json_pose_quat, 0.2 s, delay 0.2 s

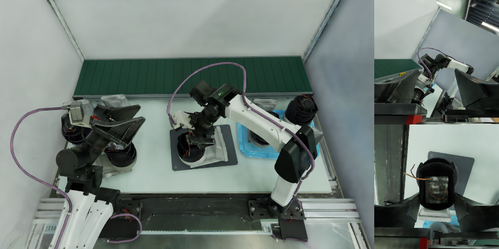R 224 -11 174, -15 49 -86, 97 26 -2, 73. L 176 161 416, 59 -65 48, -79 -31 53, 87. Camera -175 8 951, 51 2 -86, 1 -100 -2
{"right": {"position": [0.224, -0.011, 0.174], "rotation": [0.219, -0.589, -0.763, -0.154], "gripper": 0.073}, "left": {"position": [0.176, 0.161, 0.416], "rotation": [0.585, 0.506, -0.047, 0.633], "gripper": 0.087}}

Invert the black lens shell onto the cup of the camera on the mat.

{"right": {"position": [0.230, -0.010, 0.242], "rotation": [0.234, -0.599, -0.747, -0.169], "gripper": 0.033}}
